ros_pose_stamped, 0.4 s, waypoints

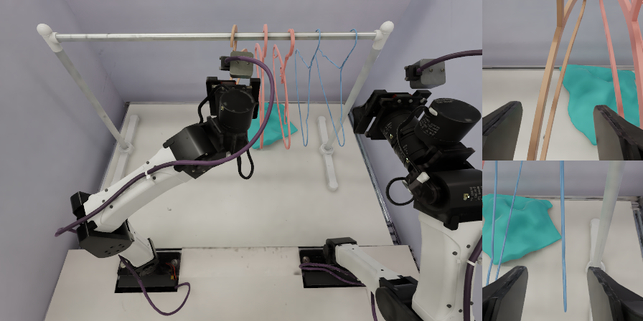R 256 -288 474, 98 1 -18, 1 -100 0, 44. L 330 19 455, 100 -1 -6, -1 -100 -2, 51. Camera -105 14 851, 52 -2 -86, -2 -100 2
right_pose: {position: {x: 0.2559, y: -0.2880, z: 0.4736}, orientation: {x: -0.770, y: -0.003, z: -0.638, w: 0.005}}
right_gripper: {position: 0.0442}
left_pose: {position: {x: 0.3299, y: 0.0187, z: 0.4552}, orientation: {x: -0.729, y: 0.011, z: -0.684, w: 0.004}}
left_gripper: {position: 0.0514}

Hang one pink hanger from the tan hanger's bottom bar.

right_pose: {position: {x: 0.2558, y: -0.2880, z: 0.4737}, orientation: {x: -0.770, y: -0.003, z: -0.639, w: 0.004}}
left_pose: {position: {x: 0.3254, y: -0.0406, z: 0.4682}, orientation: {x: -0.709, y: -0.005, z: -0.705, w: -0.013}}
left_gripper: {position: 0.0378}
